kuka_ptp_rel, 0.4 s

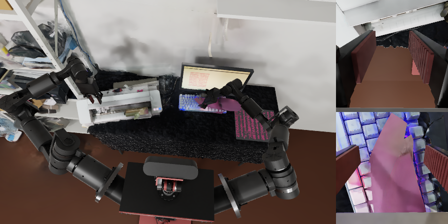R joints -48 56 61 -75 58 66 -41, 637 -189 56, 32 27 -91, 94 -20 28, 75. L joints 26 18 -41 -100 -95 95 -50, 442 483 261, 0 0 -100, -1 -100 0, 40. Camera -160 6 1352, 46 3 -89, 9 -100 2

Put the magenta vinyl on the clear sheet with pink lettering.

R: PTP_REL {A1 -0.14, A2 0.36, A3 -0.03, A4 0.71, A5 -0.15, A6 -0.52, A7 -0.44}
R: GRIP(75.8)
L: GRIP(40.4)
